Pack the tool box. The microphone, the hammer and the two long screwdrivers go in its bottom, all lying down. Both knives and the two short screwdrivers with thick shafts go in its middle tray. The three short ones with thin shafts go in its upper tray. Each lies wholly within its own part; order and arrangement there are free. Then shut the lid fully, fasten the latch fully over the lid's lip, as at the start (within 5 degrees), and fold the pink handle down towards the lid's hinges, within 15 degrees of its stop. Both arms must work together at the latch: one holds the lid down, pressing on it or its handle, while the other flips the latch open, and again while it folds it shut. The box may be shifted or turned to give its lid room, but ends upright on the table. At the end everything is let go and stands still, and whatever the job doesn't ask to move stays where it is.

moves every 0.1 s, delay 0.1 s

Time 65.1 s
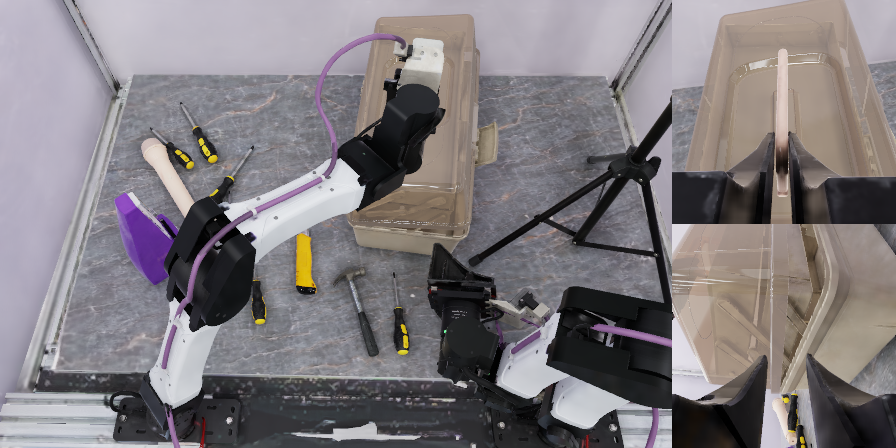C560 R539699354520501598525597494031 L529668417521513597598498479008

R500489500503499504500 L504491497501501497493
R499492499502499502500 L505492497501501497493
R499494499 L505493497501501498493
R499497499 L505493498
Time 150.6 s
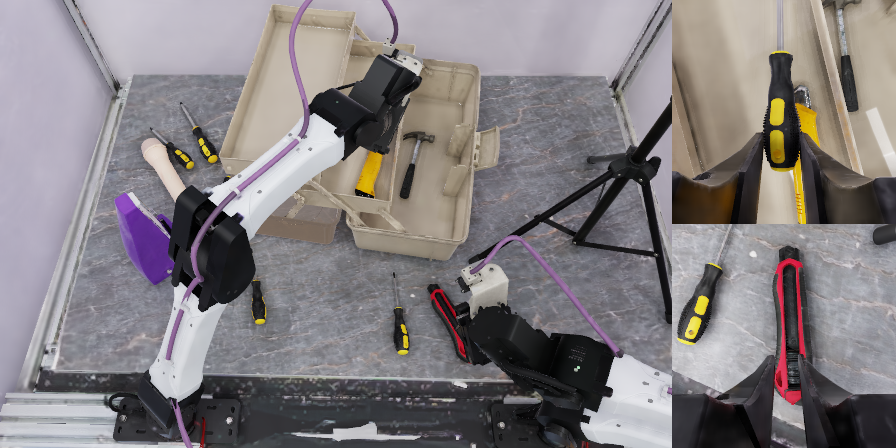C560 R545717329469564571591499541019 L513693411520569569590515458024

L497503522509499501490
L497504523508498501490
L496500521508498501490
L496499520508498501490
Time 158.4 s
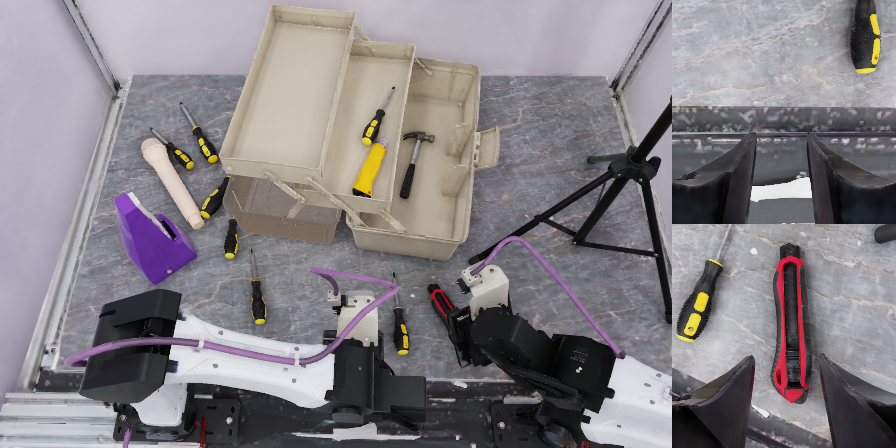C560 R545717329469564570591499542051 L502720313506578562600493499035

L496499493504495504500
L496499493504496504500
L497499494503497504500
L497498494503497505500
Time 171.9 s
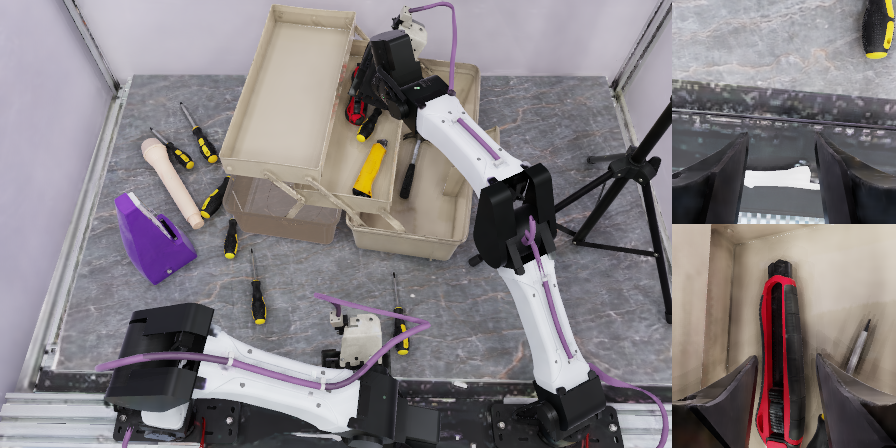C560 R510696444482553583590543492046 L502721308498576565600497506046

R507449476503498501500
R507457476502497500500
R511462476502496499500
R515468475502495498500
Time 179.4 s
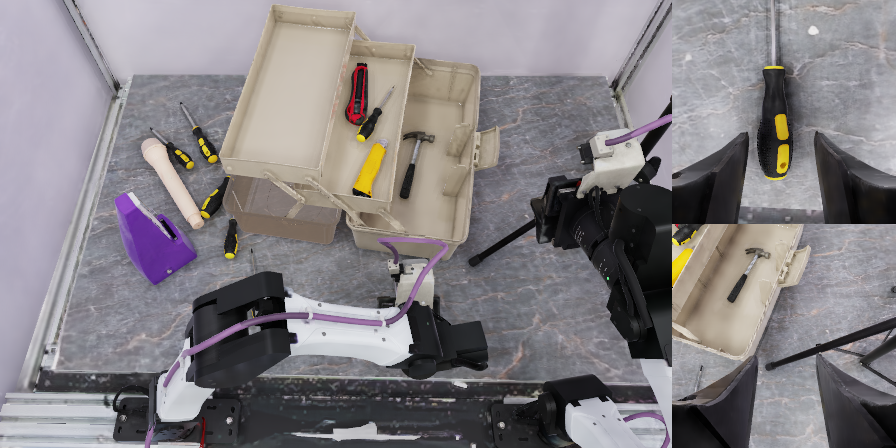C560 R569658355485534593599498516046 L524732333501576565600496503046

L495511497
L494512497
L494512497499502502500
L495510497
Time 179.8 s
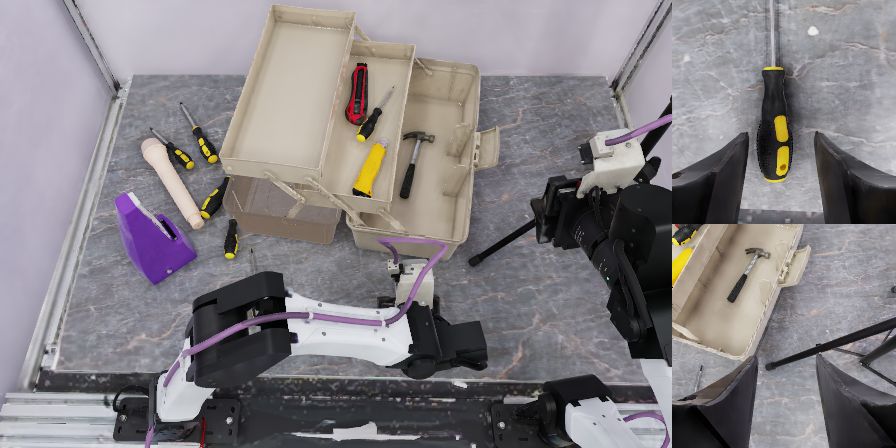C560 R569658355485534593599498516046 L523733333501576565600496503046

L498506498
L501502499
hold
hold
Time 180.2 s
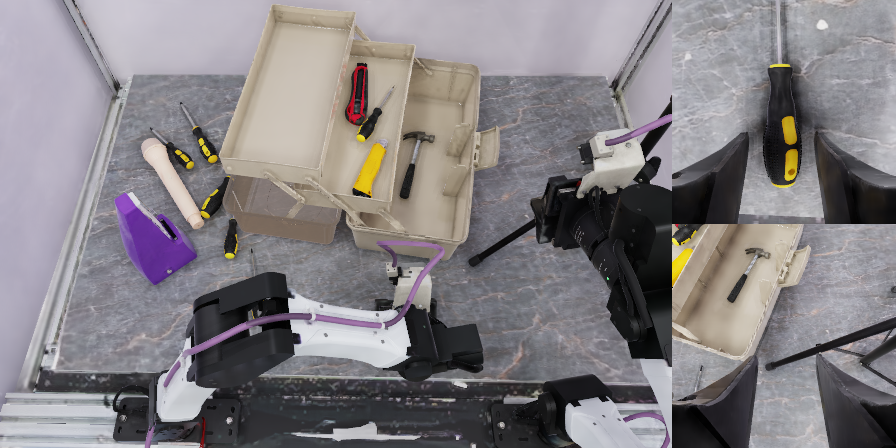C560 R569658355485534593599498516046 L522735333501576565600497501046

hold
hold
hold
L499499499500500500460
L500499500500500500460
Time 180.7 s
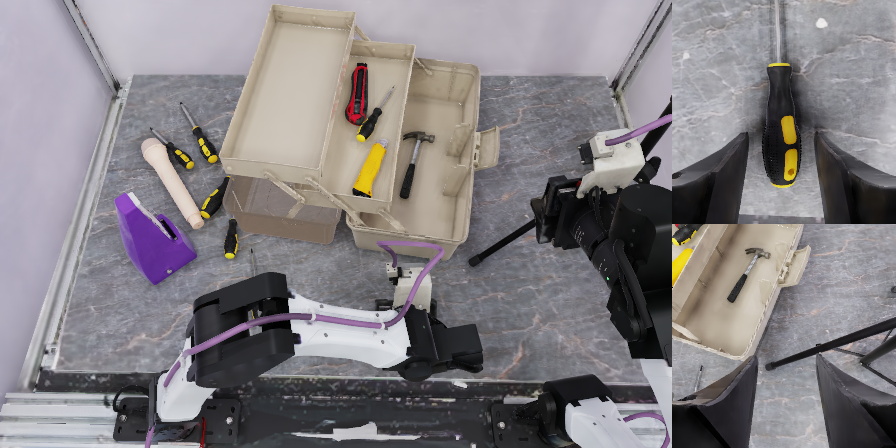C560 R569658355485534593599498516046 L522735333501576565600497501041

L500499500500500500466
L500499500500500500477
L500499500500500500477
L500499500500500500477
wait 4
L501481493
L501462486
L507449483500498502490
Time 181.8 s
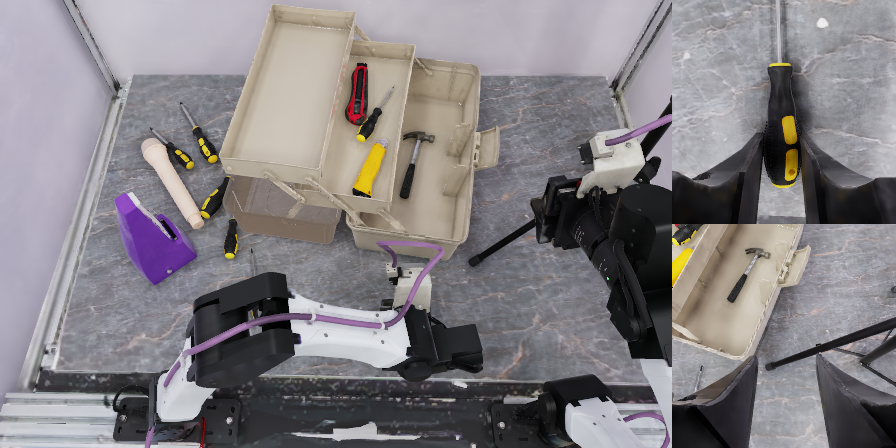C560 R569658355485534593599498516046 L521735332500576565600499501024

L517438483502497502490
L523438485503495504490
L516453489504494510490
L492459494506496514490
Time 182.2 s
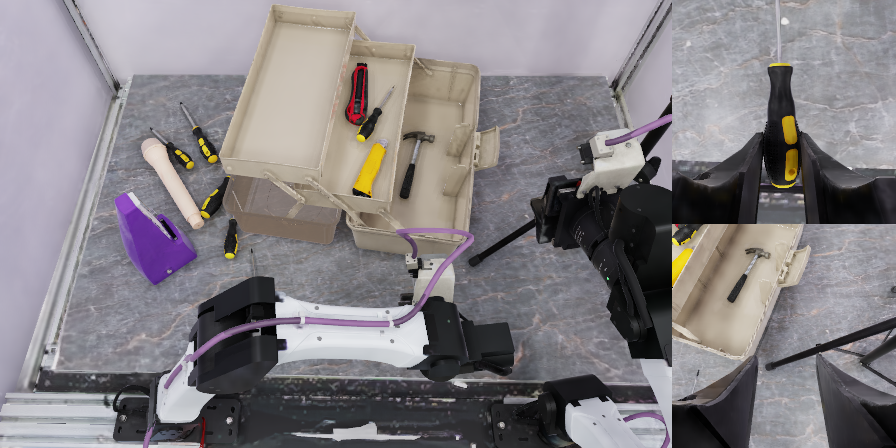C560 R569658355485534593599498516046 L530718328501576564600496502024

L472455498507498514490
L454442502508501507490
L453430507509504498490
L465437507508503493490
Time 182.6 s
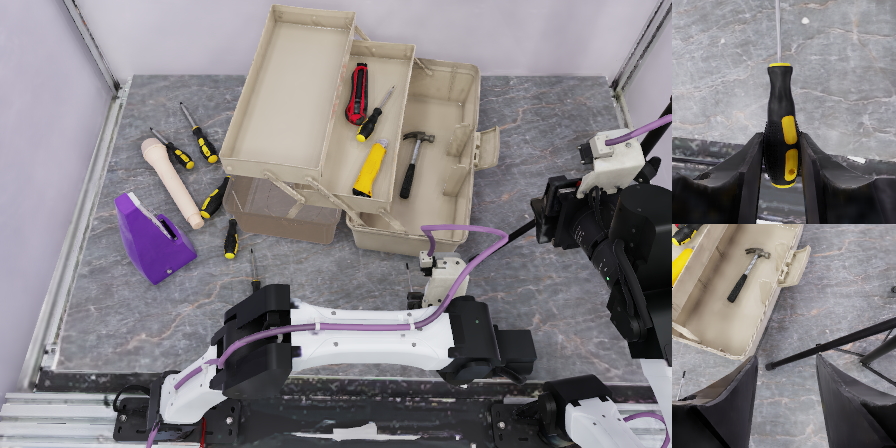C560 R569658355485534593599498516046 L525711326491575566600509504024

L461441512508505492490
L460452516508506493490
L452460523507506496490
L454453532507506494490
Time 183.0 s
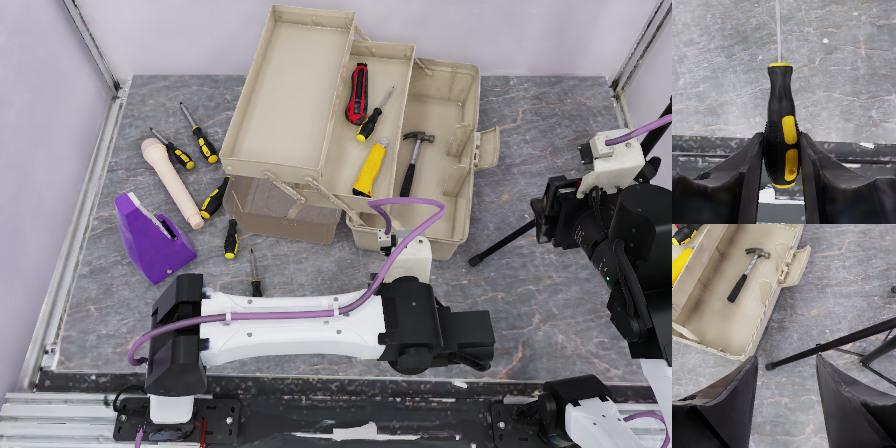C560 R569658355485534593599498516046 L513695328499573568600502499024

L467444544507504493490
L477444549507503497490
L488449553505501501490
L497449554503501503490
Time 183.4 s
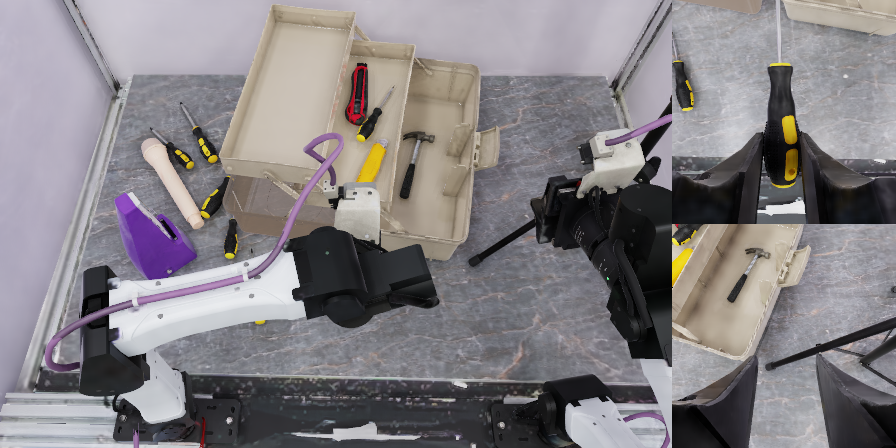C560 R569658355485534593599498516046 L501680341504571571600496499024

L497457550501501504490
L495468544499502506490
L492476536497502507490
L490478535497502505490
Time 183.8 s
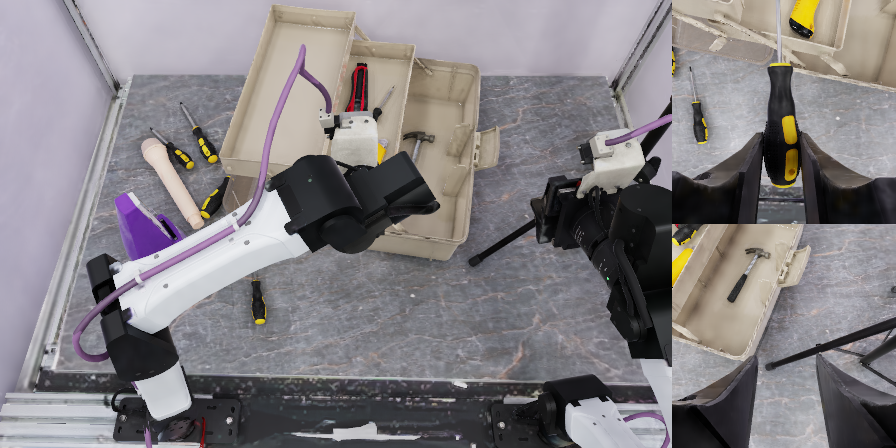C560 R569658355485534593599498516046 L500667357500569572600498502024

L488478536498502503490
L485480535498502503490
L482481536500502502490
L482482536
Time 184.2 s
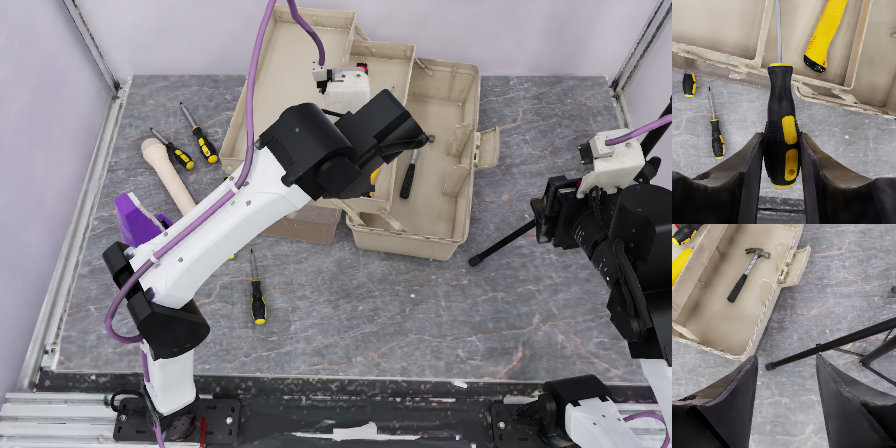C560 R569658355485534593599498516046 L496662370497571571600501503024

L480484535
L480484536502503499490
L479486537503503499490
L480488536504503499490
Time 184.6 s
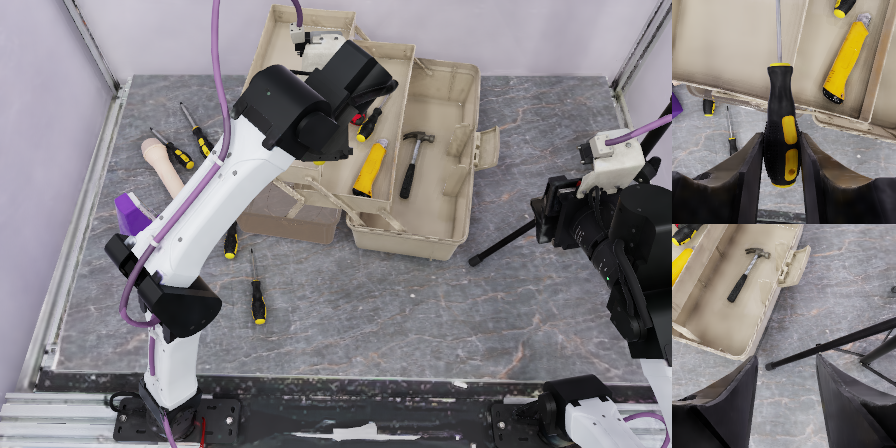C560 R569658355485534593599498516046 L488659381495571570600503504024

L482491540505503499490
L484494543506503499490
L486497543506502499490
L488506543505501500490
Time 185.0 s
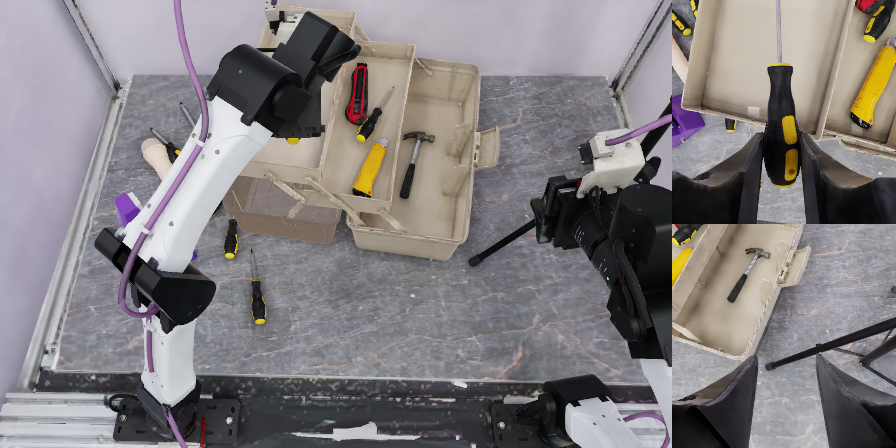C560 R569658355485534593599498516046 L479659391492571570600506505024

L489515542503501501490
L491522541501500502490
L491527539500500502490
L492530538500499501490
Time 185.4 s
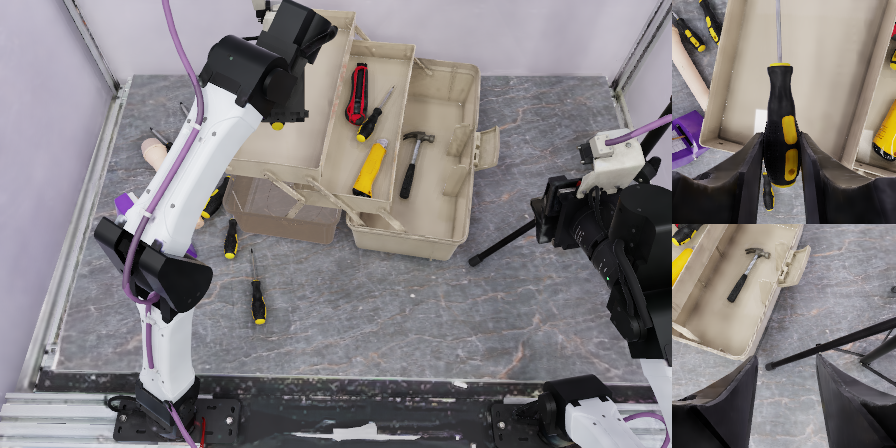C560 R569658355485534593599498516046 L473664401488572569599510507024

L492530534500499501490
L495527532
L498525529503500499490
L502516523504500498490
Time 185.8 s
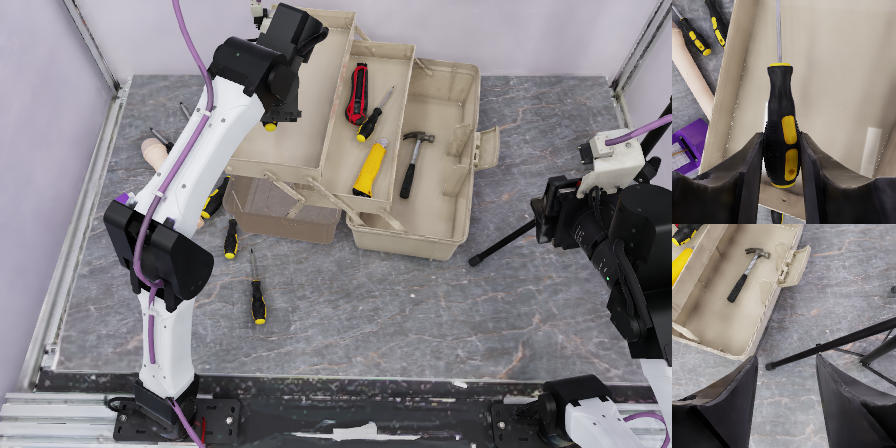C560 R569658355485534593599498516046 L468675408483575565599515508024

L504512521505500497490
L505511521506500497490
L504515519505501497490
L503509517505501497490
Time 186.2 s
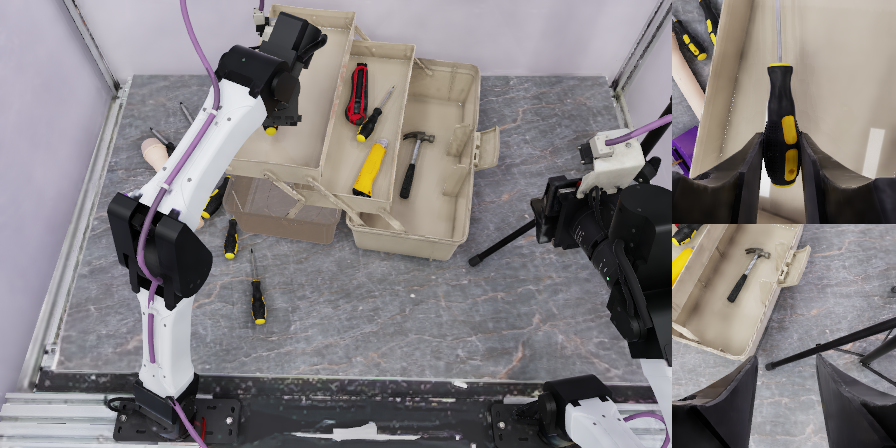C560 R569658355485534593599498516046 L467681411483575564598516508024

L504504516506501496490
L504499516507500496490
L504501515506500497490
L503501514506500497490
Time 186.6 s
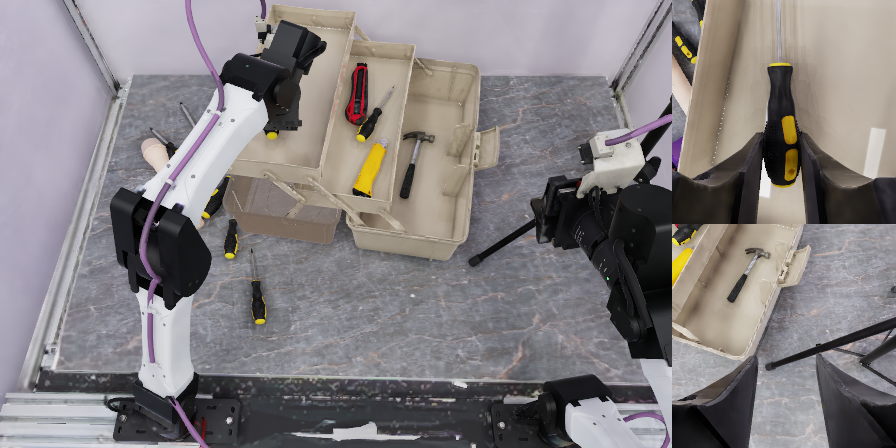C560 R569658355485534593599498516046 L467686413483575564598516508024

L503501514506500497490
L503503513505500497490
L503500512505500497490
L503497512505500497490
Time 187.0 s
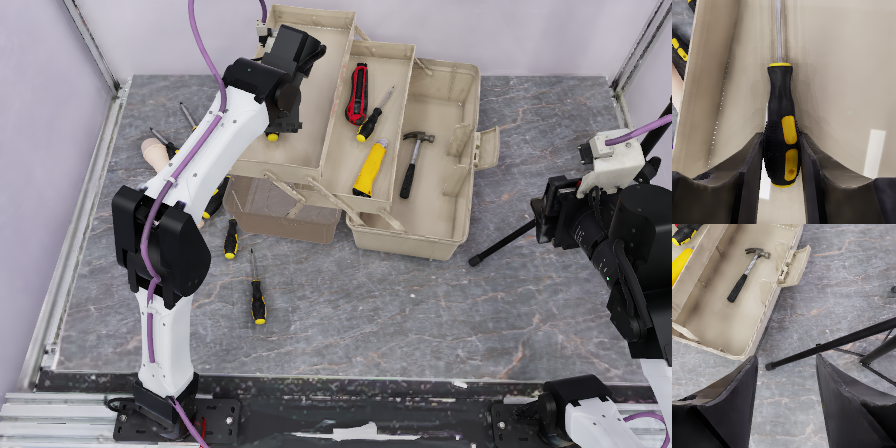C560 R569658355485534593599498516046 L467688414483575564598515508024

L503497510505500497490
L503497509504500497490
L503497508504500498490
L503497507503500498490
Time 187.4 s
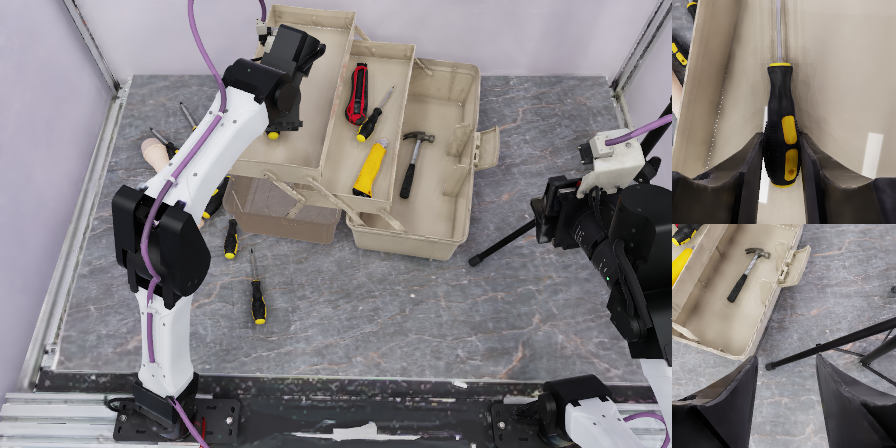C560 R569658355485534593599498516046 L467688415484574565599515508024

L502497507503500498490
L502497507503500498490
L502498506503500498490
L502499504
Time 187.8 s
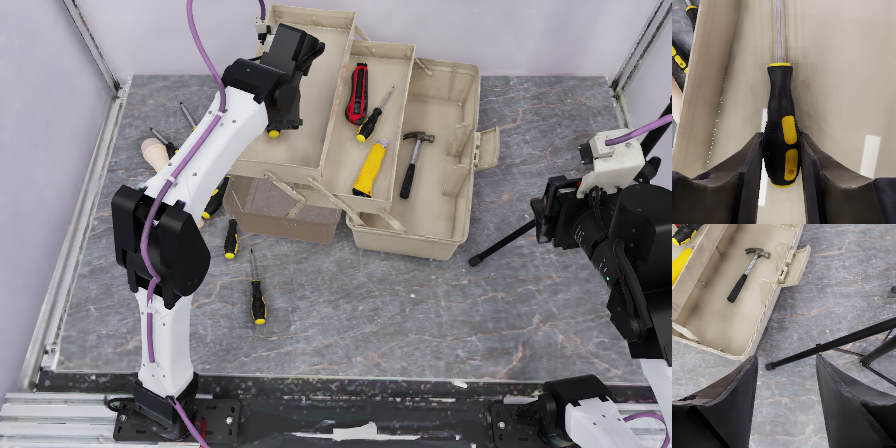C560 R569658355485534593599498516046 L468688416484573566599513509024

L501500502
hold
hold
hold
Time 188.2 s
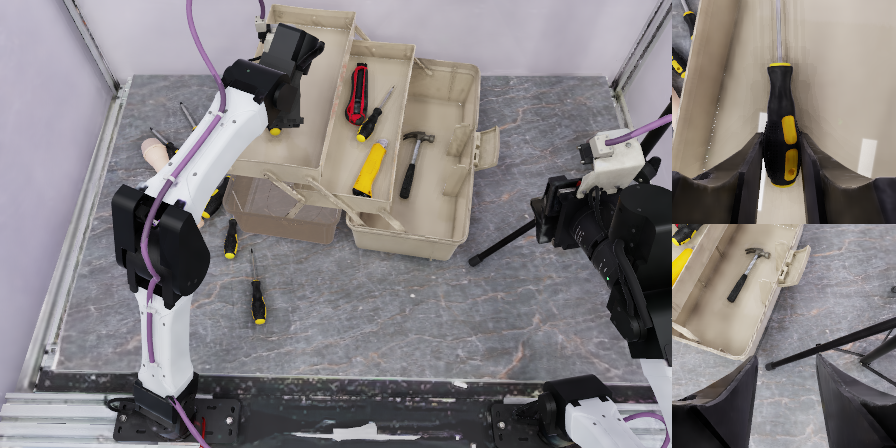C560 R569658355485534593599498516046 L468688417485572567599512509024

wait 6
L500499499500500500514
L500499499500500500511
L500499499500500500510
hold
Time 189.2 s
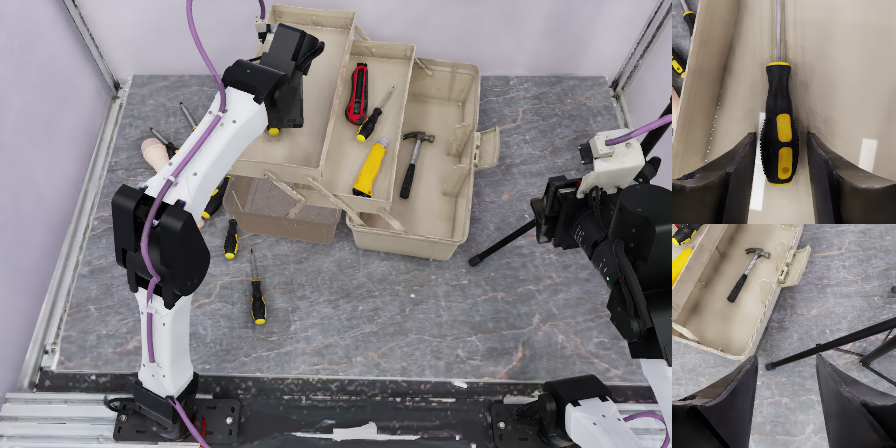C560 R569658355485534593599498516046 L468688417485572567599512509035

hold
hold
L502481492
L503464485
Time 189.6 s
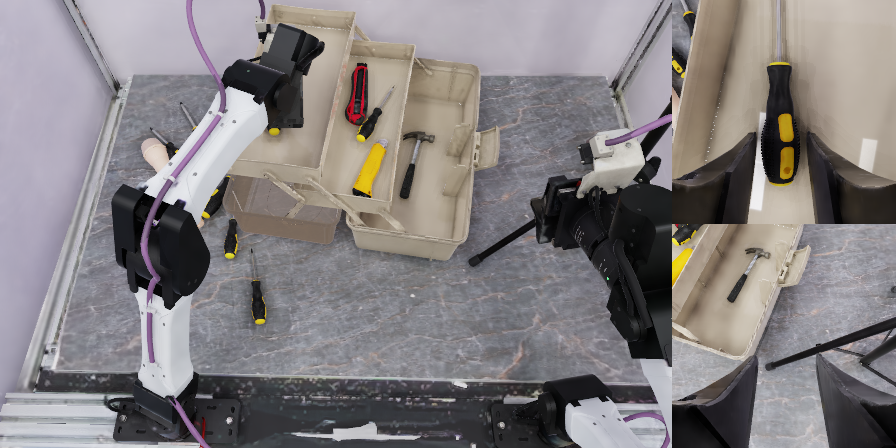C560 R569658355485534593599498516046 L468688417485572567599512509035

L504447480501499500500
L504436478502497499500
L502443469501496499500
L500457460499495500500
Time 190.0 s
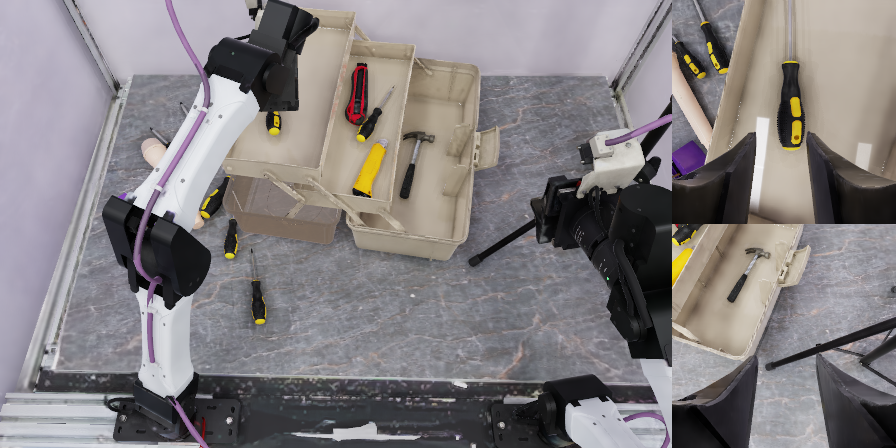C560 R569658355485534593599498516046 L468670414487569571599509509035

L497475449496495502500
L495477441497496501500
L494472439501496499500
L492471439503496498500
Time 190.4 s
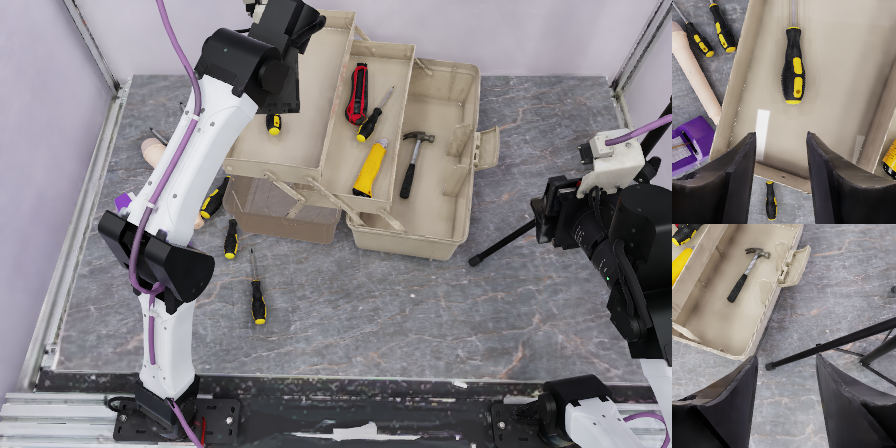C560 R569658355485534593599498516046 L469663402486571569599510510035

L492476448504496498500
L495494454503496498500
L497510456501496499500
L499515463500496499500
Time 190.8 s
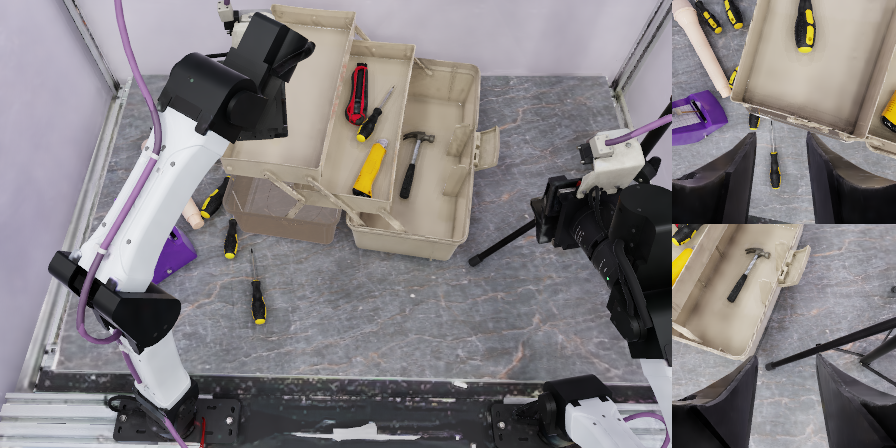C560 R569658355485534593599498516046 L466656385488570570599507511035

L502516470503496497500
L503519476504495496500
L503524479504495497500
L504526481503495497500
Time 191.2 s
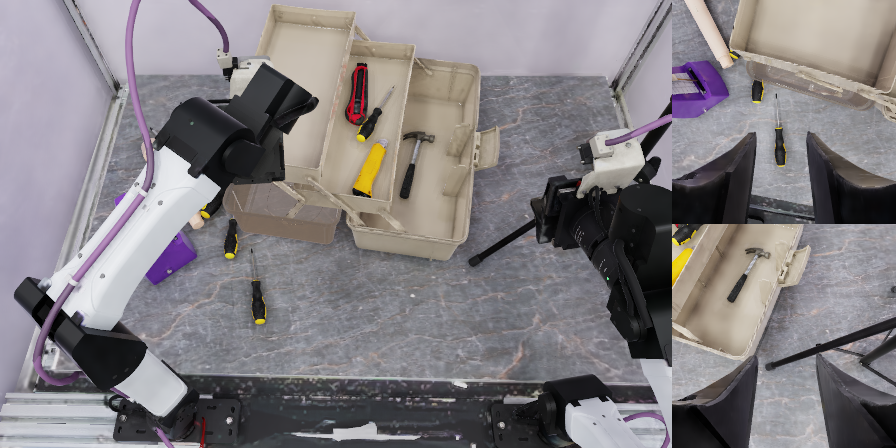C560 R569658355485534593599498516046 L465665373487572568599508511035

L504528484504494496500
L503529486503494496500
L502531485503495496500
L502531486504495496500
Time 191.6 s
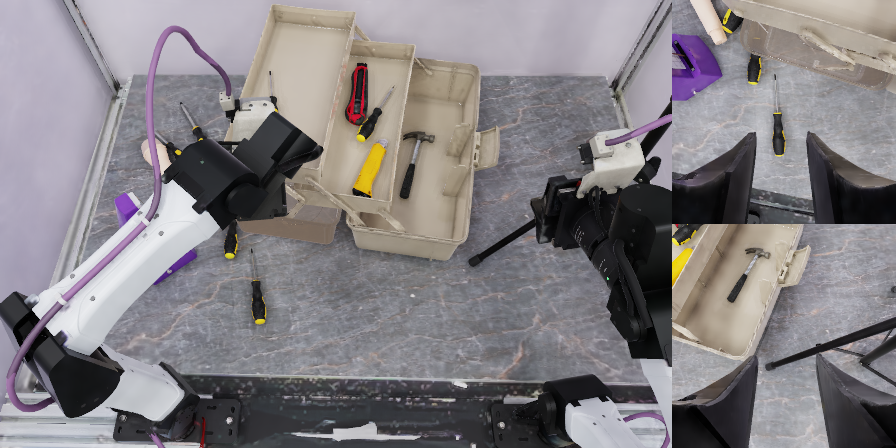C560 R569658355485534593599498516046 L465675365486574566599507512035

L501531486504495497500
L500531486503496497500
L499532486503496496500
L499531486503496497500
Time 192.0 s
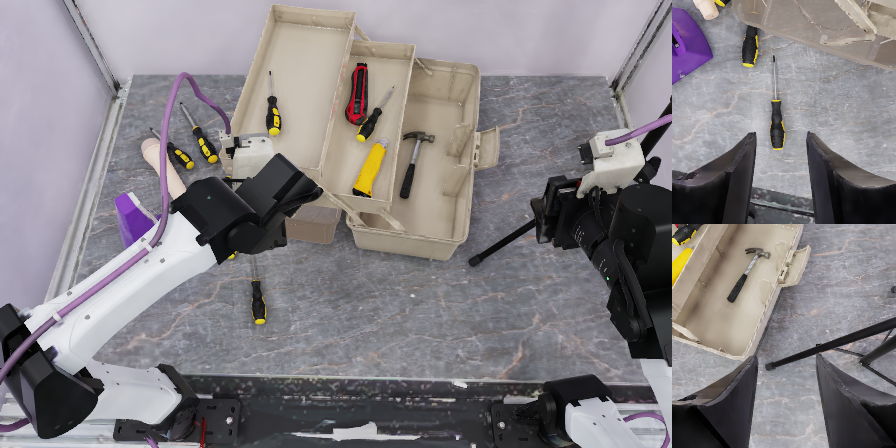C560 R569658355485534593599498516046 L463687359486575565599506514035

L499533485503496496500
L500533486503497496500
L499533487503497496500
L499534487502497496500
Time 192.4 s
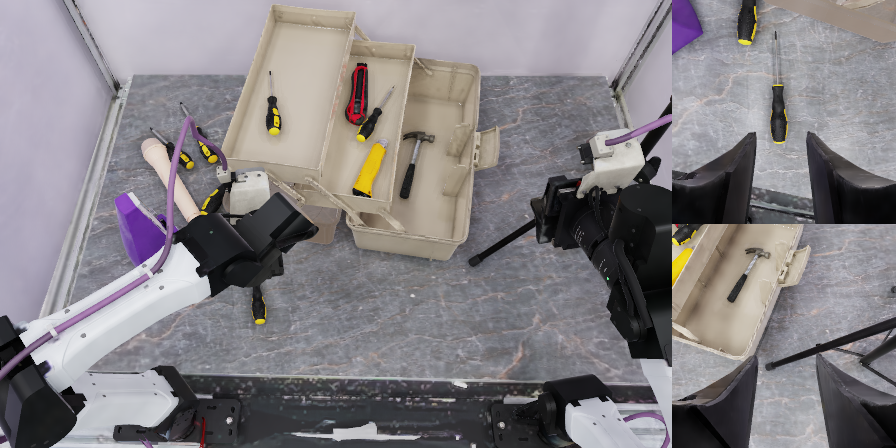C560 R569658355485534593599498516046 L461699352487576564599504515035

L500533488502497496500
L501532488502497496500
L502522492502498497500
L503517494502498497500
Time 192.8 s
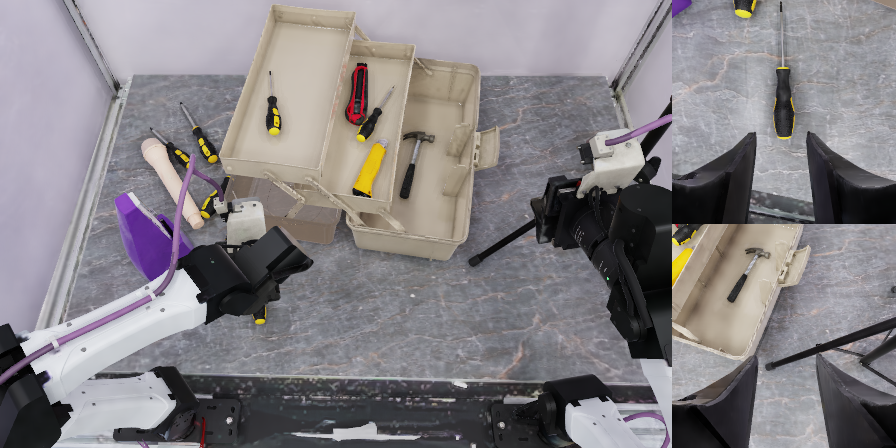C560 R569658355485534593599498516046 L459711347488577563599503515035

L503514496503498497500
L501516495502498498500
L500515494
L501512496
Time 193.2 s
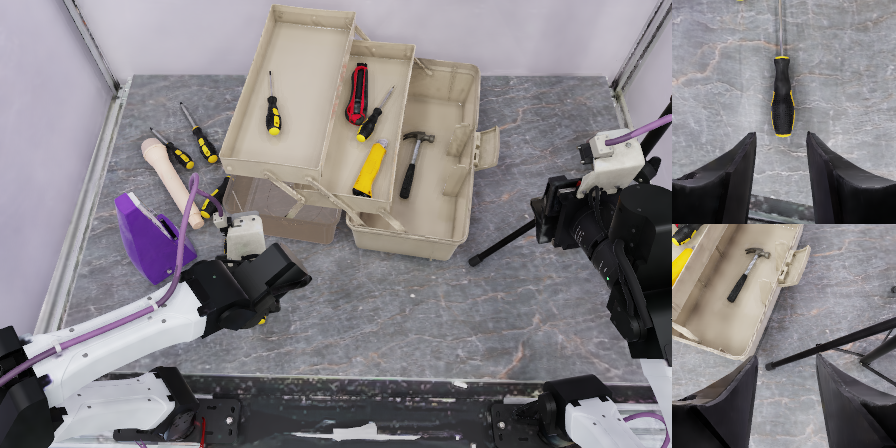C560 R569658355485534593599498516046 L459716345490577563599501516035

L501509497502499498500
L500509498
L499508498
L500508497
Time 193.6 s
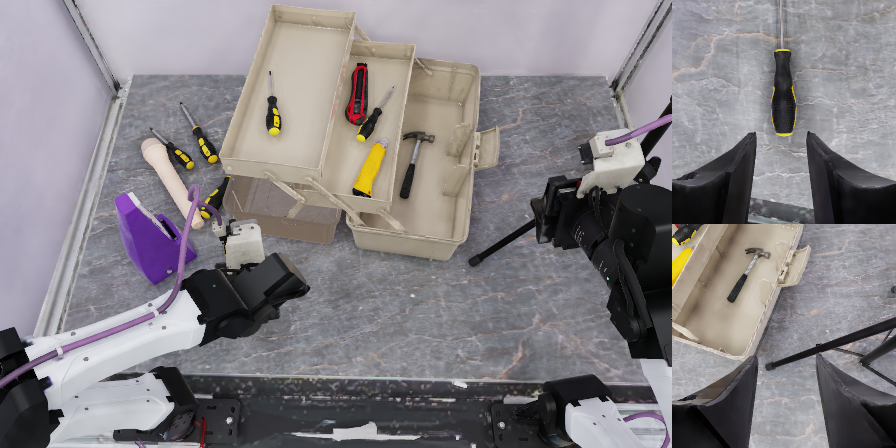C560 R569658355485534593599498516046 L459719344491577564599499516035

L501507497
L501505498
L501502500
hold
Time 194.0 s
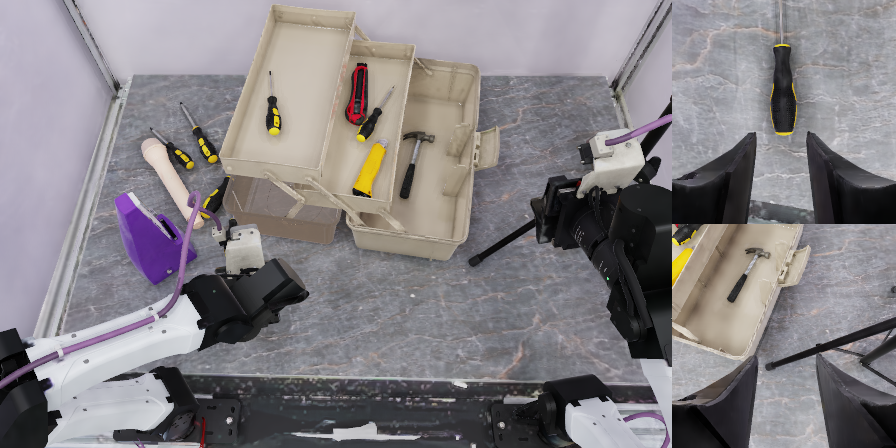C560 R569658355485534593599498516046 L459721343492577564599498515035

hold
hold
hold
L498501500
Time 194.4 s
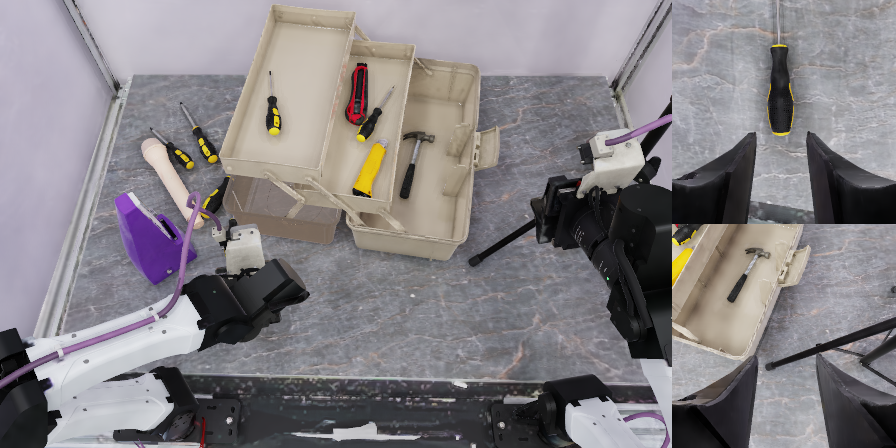C560 R569658355485534593599498516046 L460721343492576564599497516035

L497501500
L497501500
L498501499
L498501499
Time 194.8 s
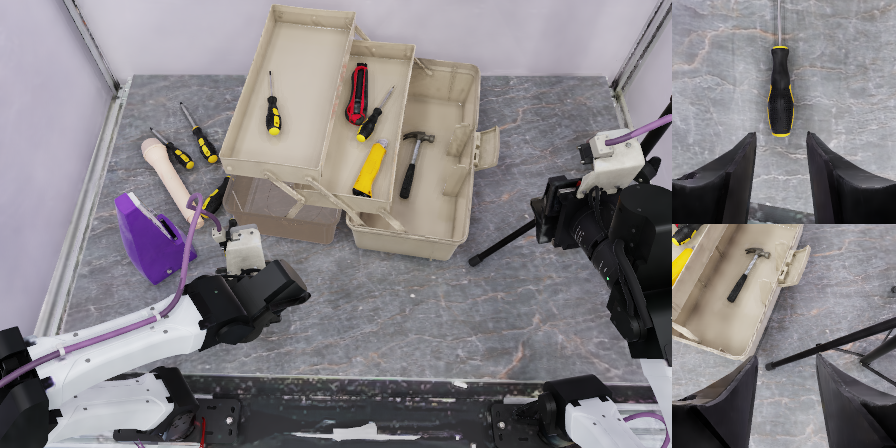C560 R569658355485534593599498516046 L459721343491576565599497517035

L498501499
L498501499
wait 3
L498511503499500500512
L498520506499500500512
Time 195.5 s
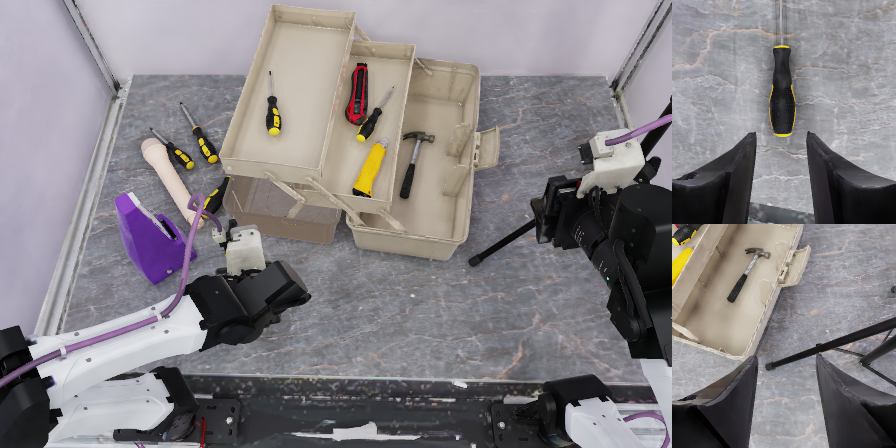C560 R569658355485534593599498516046 L459721343491576564599498517036

L500520506499500500509
L504518509
L508513512501502496500
L508514512502502495500
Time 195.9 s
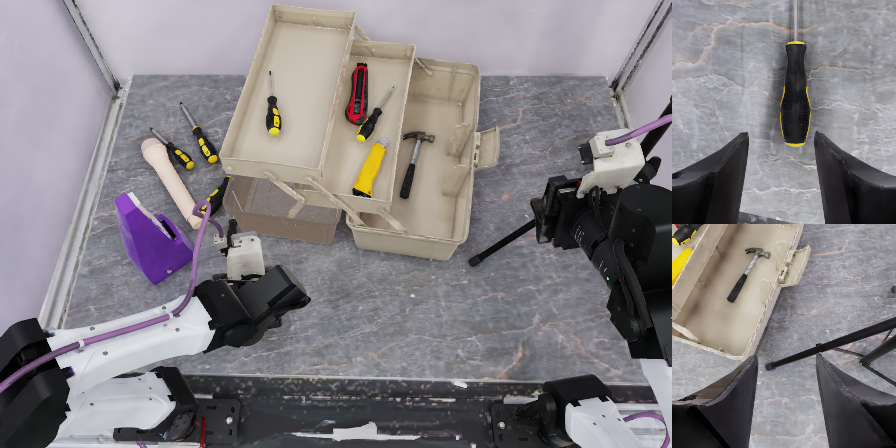C560 R569658355485534593599498516046 L457728343487577563598502518046

L508510509501502496500
L510508508501502495500
L510506508501502495500
L508508508500502496500
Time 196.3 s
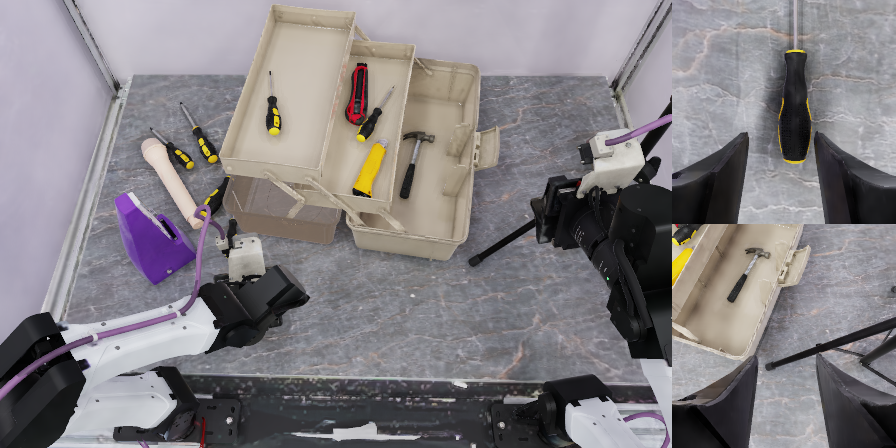C560 R569658355485534593599498516046 L456731345487576564598502518046

L507509507500502496500
L508508507500502496500
L508508507500502496500
L508505506500502496500
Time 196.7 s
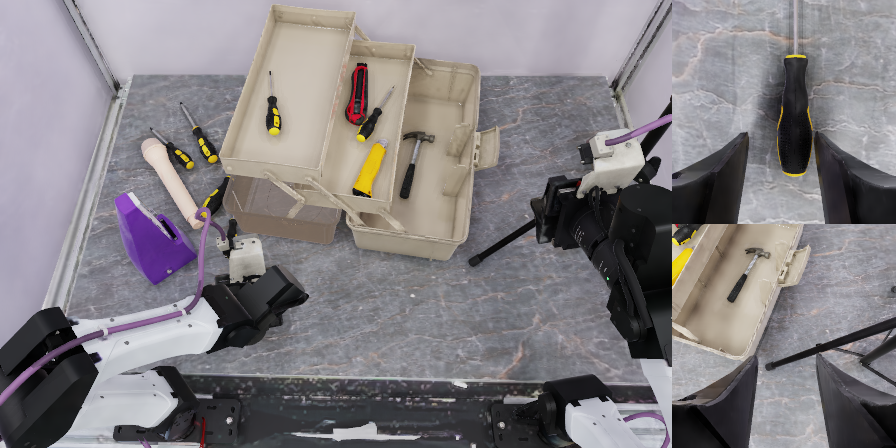C560 R569658355485534593599498516046 L456734346487576564598502518046

L508503505500502496500
L508500504500502496500
L508499504500502496500
L507500503500502497500
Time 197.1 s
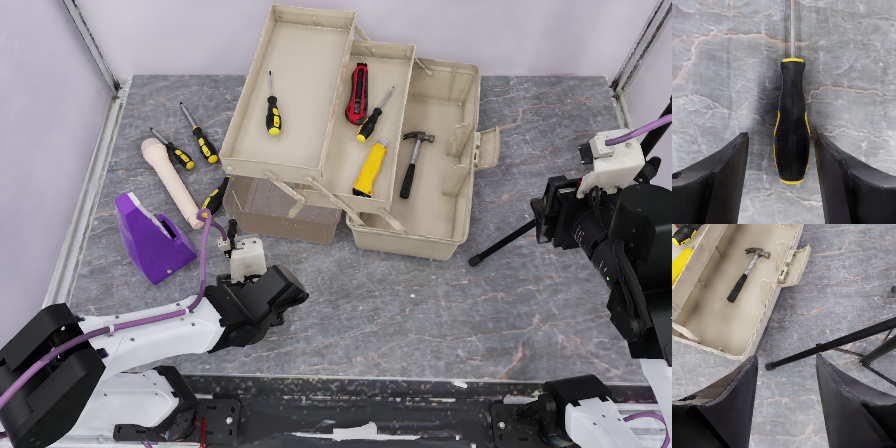C560 R569658355485534593599498516046 L457735347488576564598501518046

L507500503500502497500
L506500502500502497500
L504500501
L502500501
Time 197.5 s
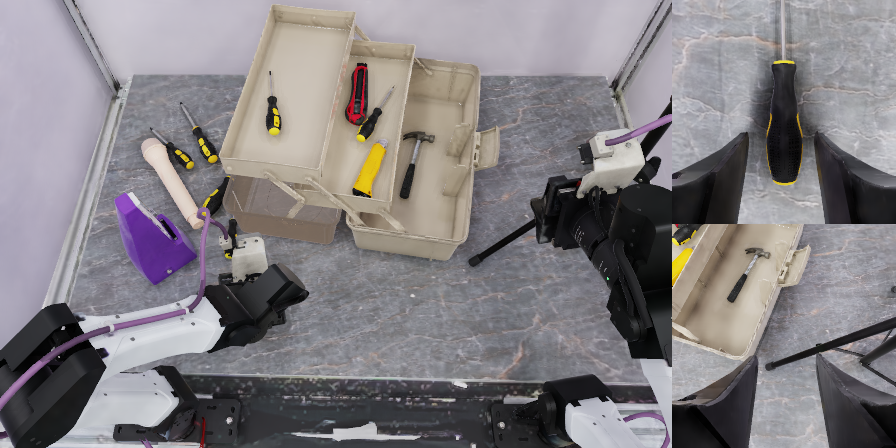C560 R569658355485534593599498516046 L458735347490576564599499517046

hold
hold
hold
hold
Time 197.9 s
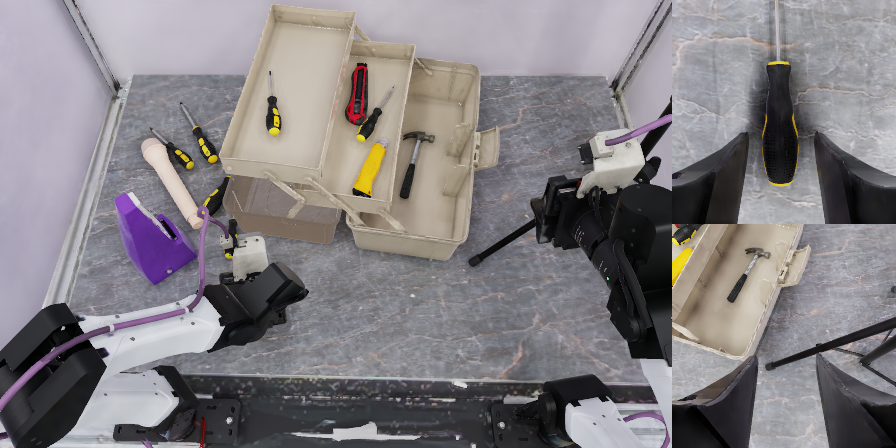C560 R569658355485534593599498516046 L459735348491576564599498516046

L499499500500499500460
L500499500500499500460
L499499500500499500466
L500499500500499500478
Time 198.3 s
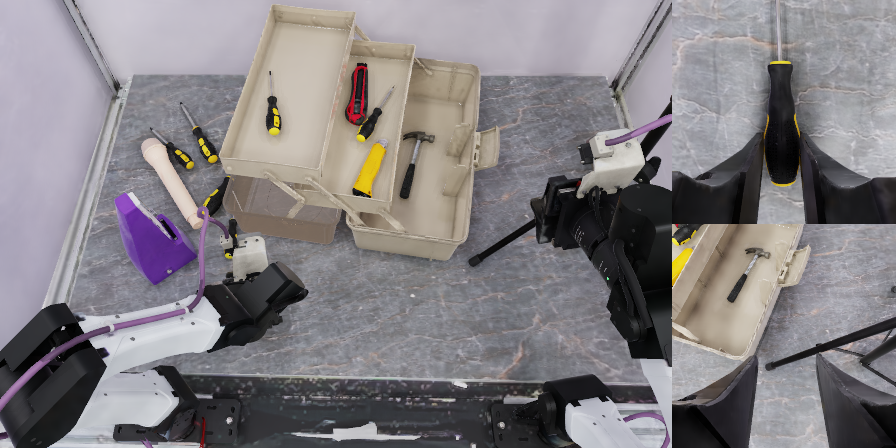C560 R569658355485534593599498516046 L459735348491576564599498516023

L500499500500499500478
L500499500500499500478
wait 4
L501482494
L502464488
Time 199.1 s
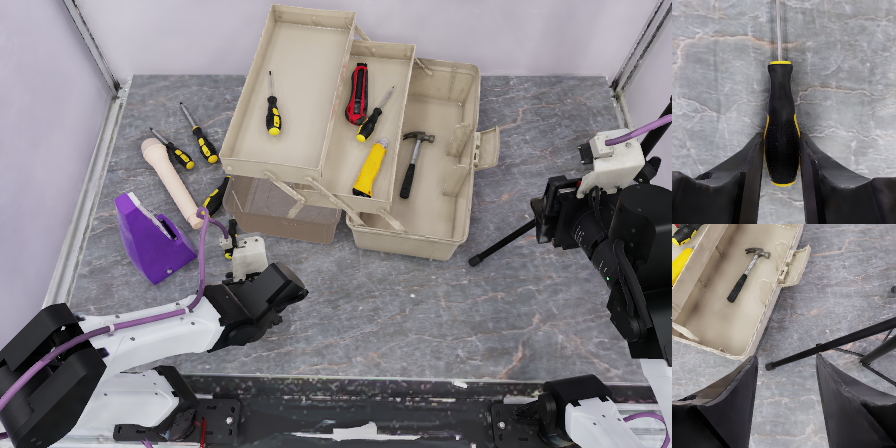C560 R569658355485534593599498516046 L458735347491577564599498517023

L503446486498502501490
L505435488498503501490
L498433491493506504490
L492437490488510507490
